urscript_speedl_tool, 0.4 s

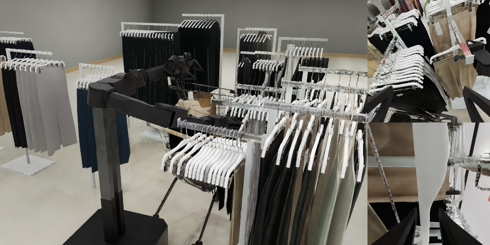R 304 606 1602, 91 -1 -42, 0 -100 1, 31. L 85 387 1904, 87 37 -32, -45 34 -83, 99. Camera 1793, 0 34 94, 100 0 0

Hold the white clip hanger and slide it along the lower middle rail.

speedl(in_tool([-0.001, -0.001, 0.010, 0.00, 0.00, 0.00]), a=5) # right
rq_move(174) # right
speedl(in_tool([0.000, 0.000, 0.000, 0.00, 0.00, 0.00]), a=5) # left
rq_move(2) # left
